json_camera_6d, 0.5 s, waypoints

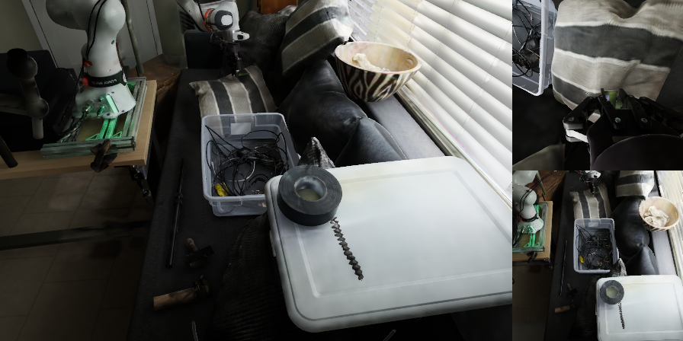R -112 -515 1708, 6 88 48, -47 -40 79, 38. Camera 624, 0 -75 -66
{"arm": {"position": [-0.112, -0.515, 1.708], "rotation": [-0.880, 0.275, -0.388, -0.471, -0.396, 0.788], "gripper": 0.038}}

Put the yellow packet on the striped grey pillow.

{"arm": {"position": [-0.114, -0.519, 1.713], "rotation": [-0.874, 0.292, -0.389, -0.481, -0.399, 0.781], "gripper": 0.058}}
